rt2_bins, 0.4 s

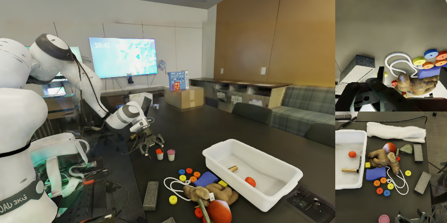R 467 195 92, 21 -62 -76, 98 16 14, 77. Camera 277 -432 553, 38 88 -30, 91 -41 -5

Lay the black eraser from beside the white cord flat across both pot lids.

0 109 87 127 170 132 94 25
